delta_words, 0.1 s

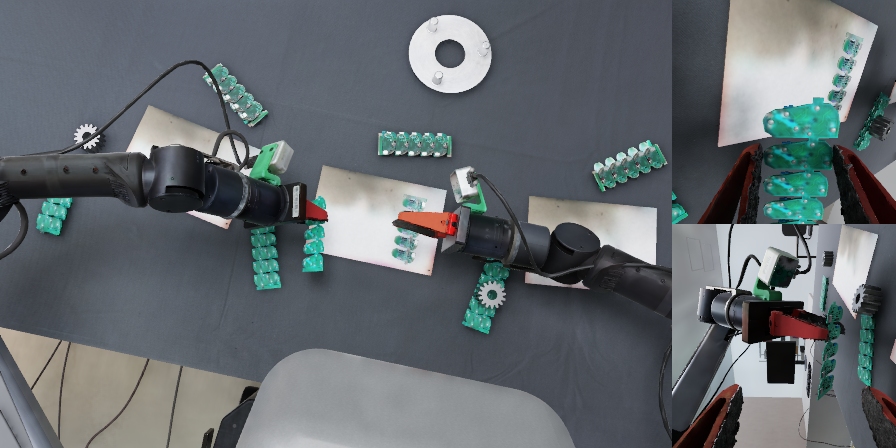R 94 793 121, -98 1 20, 1 100 0, 57. L -38 831 135, 64 77 -5, 77 -64 3, 36. Camera 919, 0 99 15, 100 0 0

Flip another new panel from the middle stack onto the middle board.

R tipaway 0 open 1 L right 23 up 9 away 10 tipnear 1 cw 2 tipright 14 close 11
